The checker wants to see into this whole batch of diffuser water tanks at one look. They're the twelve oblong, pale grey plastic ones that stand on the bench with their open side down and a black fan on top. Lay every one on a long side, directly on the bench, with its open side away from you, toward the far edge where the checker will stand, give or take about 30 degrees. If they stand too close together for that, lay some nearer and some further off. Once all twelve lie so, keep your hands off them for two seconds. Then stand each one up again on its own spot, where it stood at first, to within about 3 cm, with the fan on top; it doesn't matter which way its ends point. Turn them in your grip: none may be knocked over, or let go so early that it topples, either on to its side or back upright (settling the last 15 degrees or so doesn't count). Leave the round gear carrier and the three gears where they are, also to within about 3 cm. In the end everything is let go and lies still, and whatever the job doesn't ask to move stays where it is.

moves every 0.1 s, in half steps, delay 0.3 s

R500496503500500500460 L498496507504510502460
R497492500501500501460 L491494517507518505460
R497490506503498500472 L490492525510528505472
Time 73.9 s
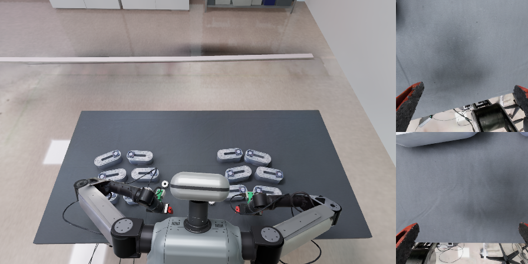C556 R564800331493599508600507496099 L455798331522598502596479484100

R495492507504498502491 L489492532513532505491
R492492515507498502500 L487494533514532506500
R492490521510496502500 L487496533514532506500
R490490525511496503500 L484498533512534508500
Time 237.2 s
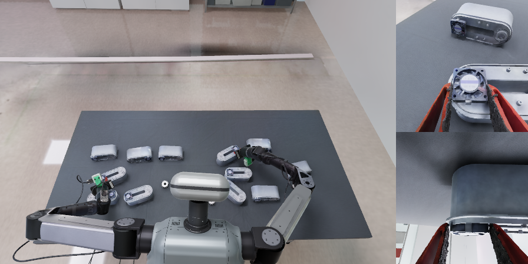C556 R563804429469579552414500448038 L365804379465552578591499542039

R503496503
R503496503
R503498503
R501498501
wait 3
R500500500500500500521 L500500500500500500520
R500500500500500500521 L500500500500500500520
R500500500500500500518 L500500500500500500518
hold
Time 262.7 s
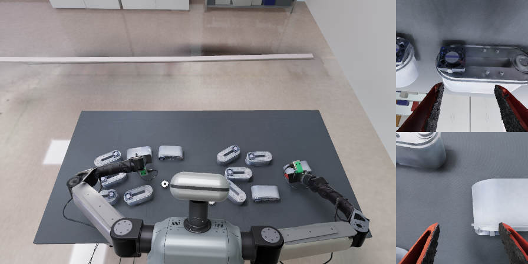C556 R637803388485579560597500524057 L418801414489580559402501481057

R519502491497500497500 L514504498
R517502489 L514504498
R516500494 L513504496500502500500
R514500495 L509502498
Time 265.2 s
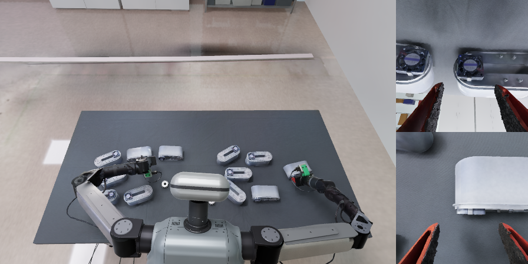C556 R645805383485581557597500526057 L425803413491579561401501484057

R500508503 L499508501
R500516506497498500500 L498516504
R500520506 L497520506
R494518508 L497516506
R490518509 L498514507
R491518508 L497514508
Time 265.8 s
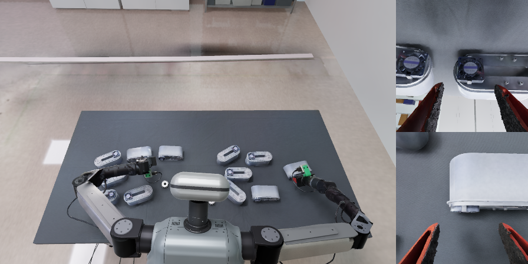C556 R648805383486581557597499525057 L425805413491579561401501484057

R492516510 L497514508
R492514510 L497512506
R492512510 L498510507501500501500
R493512507 L498510507
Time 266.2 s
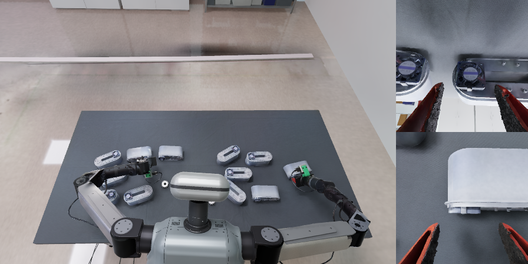C556 R647808384486582556597499525057 L425807414491579561401501484057

R493510507 L498508507
R494510508 L497508506
R492508510 L497506508
R492506510 L498506507
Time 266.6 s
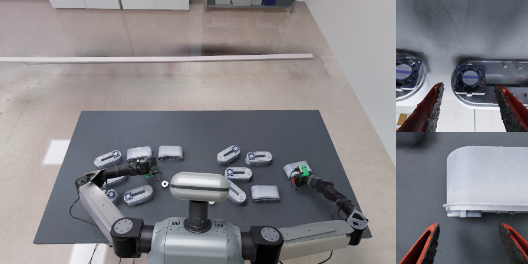C556 R647810385486582556597500525057 L425809415491579561401501484057

R491506508 L498506507
R494506508 L498506507
R494506508 L497506506
R492506510 L497504508
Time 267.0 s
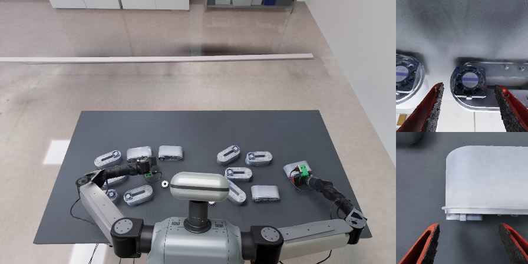C556 R647811386486582556597500525057 L424810416491579561401501484057

R491504511 L497504508
R491504511 L497502508
R491504511 L497502508
R492502510 L498500507
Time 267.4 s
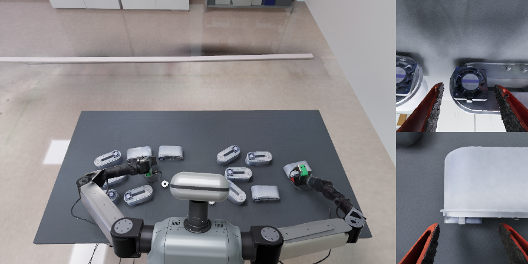C556 R647812386486582556597500525057 L424811418491579561401501484057

R494500508 L498500504
R495500507
R494500505
R494500505
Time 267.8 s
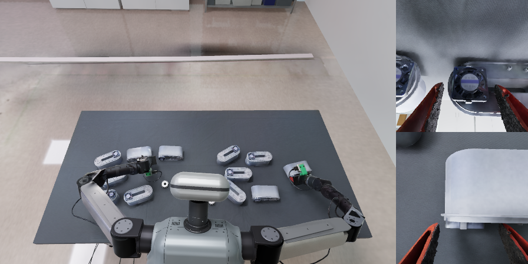C556 R647812387485582556597500526057 L424812418490578561401500484057

R493500504
R494500505
R497500503
hold
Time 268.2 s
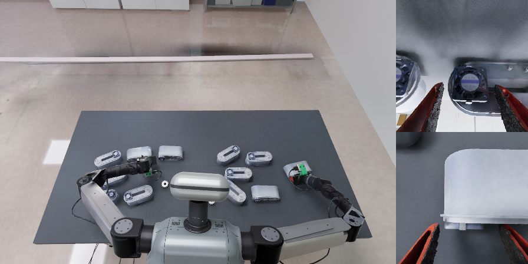C556 R647812388485582556597500526057 L424812419491578561401501484058

hold
hold
R500500500500500500460 L500500500500498500460
R500498500500500500460 L500500500500498500460
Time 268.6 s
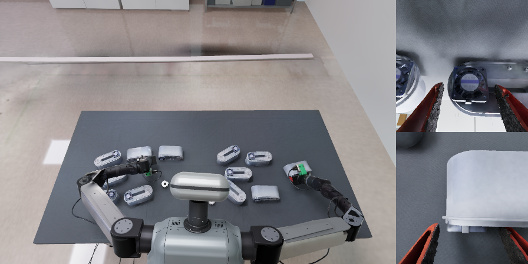C556 R646813388485582556597500526057 L424812419491578561401500484058

R500498500500500500460 L501500501500500500460
R501498501500500500463 L500500500500500500462
R501498501500500500463 L500500500500498500462
R501498501501500501463 L500500500500500500462
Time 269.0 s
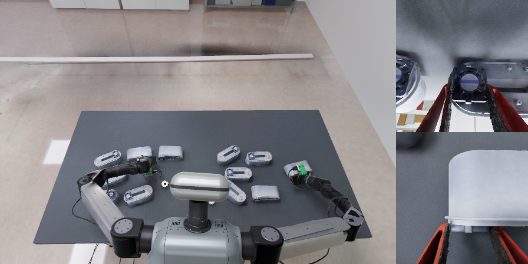C556 R646813388485582556597500526038 L424812419491578561401500484039

hold
hold
hold
hold
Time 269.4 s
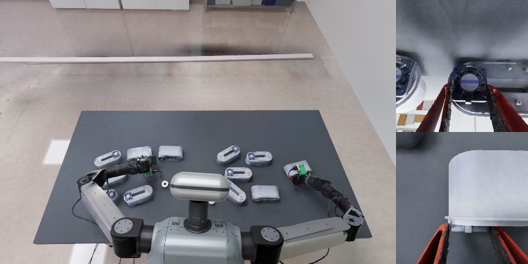C556 R646812388484582556597501526038 L424812419491578561401500484039

R497496500503492494490 L499488499500496497490
R494490500505486490490 L497476500502494496490
R494484500506484489490 L496468498502492493490
R494484503505486490490 L497468503503494494490
R500484500506486489490 L490466504505490493490
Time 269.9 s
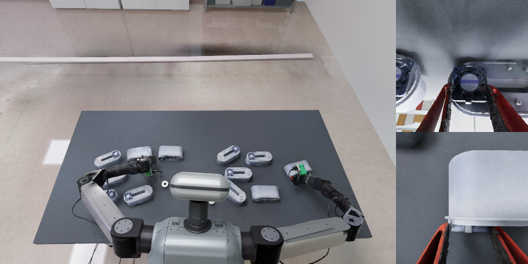C556 R646812388485582556596498529038 L424811419491579561401501483039

R499484501508484488490 L489466502505486487490
R496486501508484488490 L489462502506484486490
R497486500506484489490 L487464504506486489490
R497486500506482486490 L489464502506484486490
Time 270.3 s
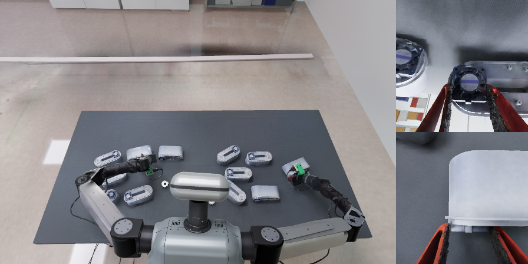C556 R644811388484581557592490539038 L424807418492579561403508477039

R496484501508480485490 L487464501505480482490
R493484501508480485490 L486466502506480483490
R493484501509478483490 L484466504508478482490
R493484501511472479490 L486466502507476478490
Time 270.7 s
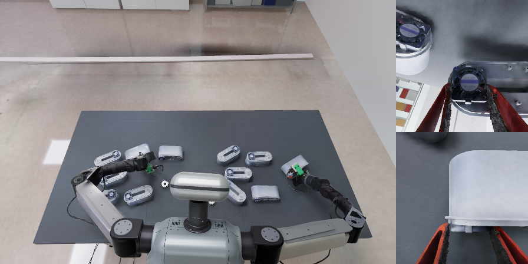C556 R643809389484580558585481550038 L423801418493578562408519466039

R497488500508480485490 L489474502505484485490
R496488501508480485490 L486472502506482483490
R493484501511474479490 L487472501507474478490
R490484501512470478490 L484470501508472473490
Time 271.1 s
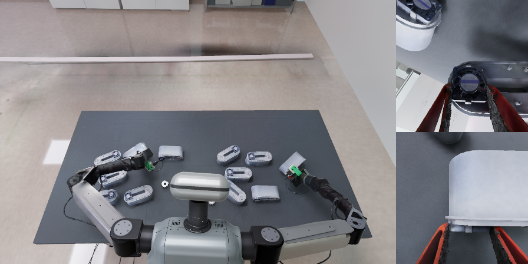C556 R641807389484579559572468562038 L421796418493577563418531453039

R490484501512470475490 L484470501508472473490
R493486501512472475490 L483474499508474473490
R489486499511470476490 L483474502508474473490
R490488498510470475490 L483476502507472472490
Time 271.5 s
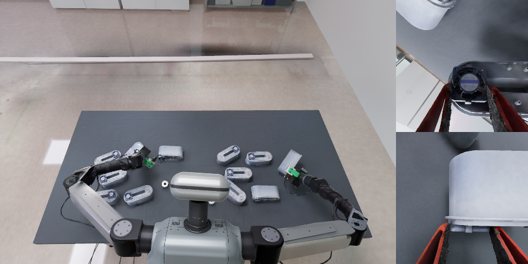C556 R639805389484577562553454571038 L418792418494576565434546440039

R490488498511472474490 L483476502507472472490
R489488499512470475490 L484480501507474472490
R489490497511470476490 L484482501505474473490
R492492497510472475490 L483484499505472473490
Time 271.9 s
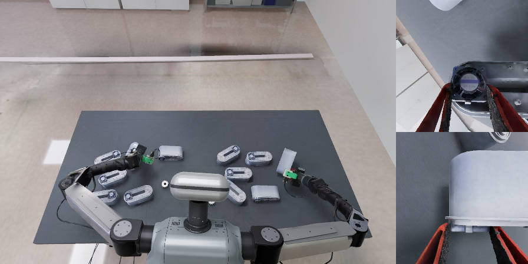C556 R637803390485575564528441576038 L416789418496574567458559431039

R492492497511472474490 L484484501507474472490
R489494497511472474490 L486486499507474472490
R487494495510472475490 L482488501507474472490
R487496495508470473490 L484490501507474472490
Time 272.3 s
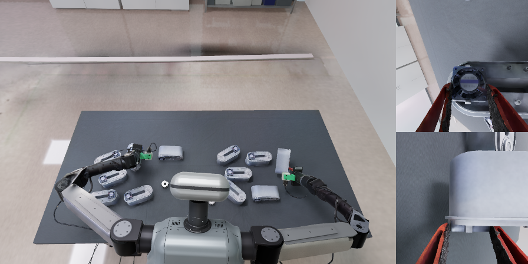C556 R635801391485573567501432574038 L413786418497573568485567427039

R489494497511472474490 L484492501507474472490
R489494497511472474490 L485494498504474472490
R487496495510472472490 L485496498504476472490
R489498494510474472490 L483498499506476471490
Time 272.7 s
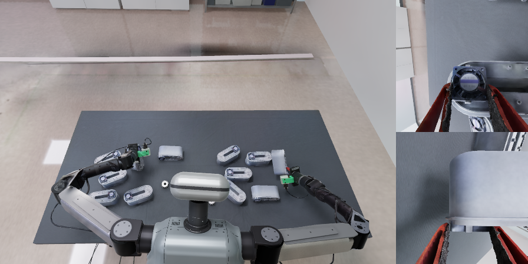C556 R633799391485571569472430566038 L411785418498571570514570430039

R487498495510472472490 L483500499506474471490
R486498494508472473490 L482502498504474472490
R487496495508474473490 L483504499504476472490
R487498495510474472490 L483504499506476471490
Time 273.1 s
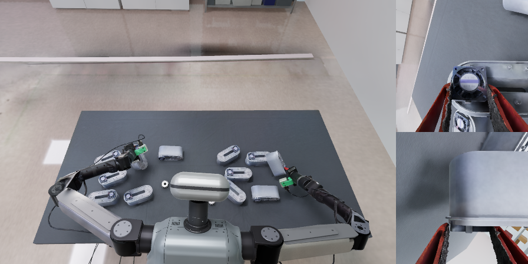C556 R631798392485568571447434552038 L409785418500569572542565437039

R489500494511474471490 L480508499503474470490
R489500494510474472490 L479510498503474470490
R486500494510474472490 L480510499504476469490
R487500495510474472490 L480514499503476470490
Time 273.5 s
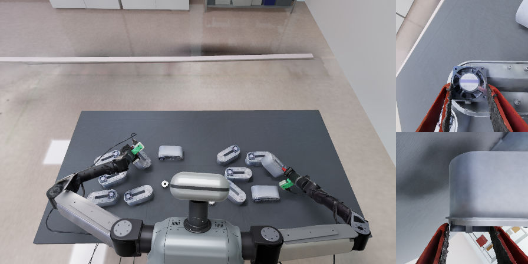C556 R629797392485566574426444536038 L407786418502567574566555448039

R486504494508474471490 L479516498503476470490
R487504495508474471490 L482518501503476470490
R485504495508474471490 L482522498503476470490
R486506497508476473490 L483524499503478473490
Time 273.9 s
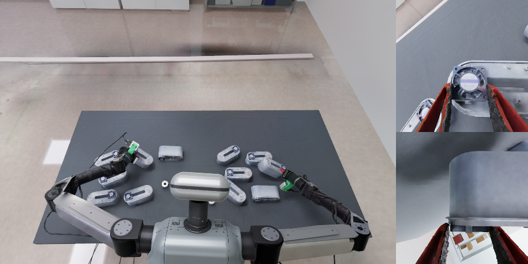C556 R627796392485563576411459517038 L405789417504566575585538462039

R486508497507480475490 L485524498502482479490
R490510495505484482490 L487520498502488485490
R487510495505486485490 L492518500501492486490
R490510495503488486490 L493516498502492487490
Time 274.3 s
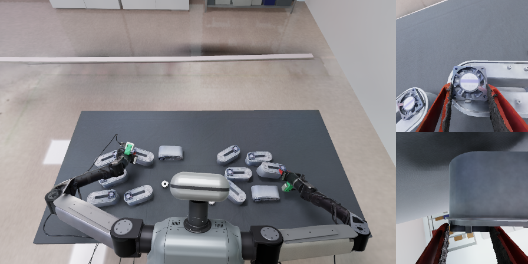C556 R625796392485561578403478499038 L402793418505564577596519478039

R490512495502488487490 L492514500501490489490
R492510497502490490490 L496514498500494492490
R493510498503494492490 L496512501502496493490
R493510498502494493490 L497510500500496494490
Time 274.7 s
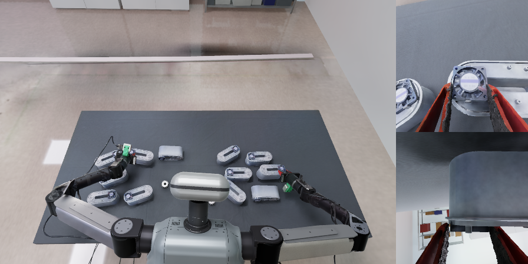C556 R624797392485560579401489489038 L401797417505563578599509486039

R493512495500494494490 L497510500500496494490
R494512497500496494490 L497508500
R496512498500496494490 L497510500502498496490
R494510497 L500508500
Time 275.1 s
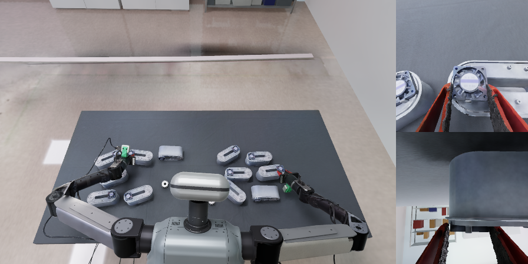C556 R623798392485559579401496484038 L399799417505563578599505490039

R497510497500498497490 L501506501
R497512497 L501504501500500497490
R497514497 L501504501
R497514497 L501504501
